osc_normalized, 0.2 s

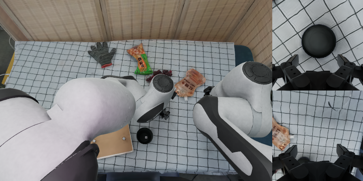R 355 -291 192, 0 0 -100, -100 -6 0, 85. L 391 -97 40, 0 0 -100, -60 -80 0, 85. Camera 154 -18 874, 38 1 -93, 4 -100 0

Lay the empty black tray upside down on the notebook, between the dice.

[0.000, 0.000, 0.000, 0.000, 0.000, 0.000, -1.00, 0.000, 0.000, 0.000, 0.000, 0.000, 0.000, -1.00]
